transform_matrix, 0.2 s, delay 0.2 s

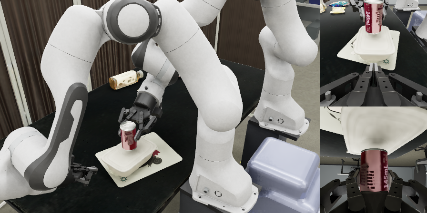R 283 330 122, -20 87 -44, -97 -23 0, 51. L 284 503 80, -2 -86 -50, -100 2 0, 2. Camera -356 947 781, 54 -66 -53, -78 -63 0
right matrix: 0.103 -0.974 -0.202 0.283 -0.433 -0.227 0.872 0.330 -0.896 -0.002 -0.445 0.122; gripper: 0.051
left matrix: -0.005 -1.000 -0.017 0.284 -0.504 0.017 -0.864 0.503 0.864 0.005 -0.504 0.080; gripper: 0.002

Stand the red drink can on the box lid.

right matrix: 0.102 -0.975 -0.198 0.285 -0.429 -0.222 0.875 0.331 -0.897 -0.004 -0.441 0.102; gripper: 0.011
left matrix: -0.005 -1.000 -0.017 0.284 -0.504 0.017 -0.863 0.504 0.864 0.004 -0.504 0.080; gripper: 0.000
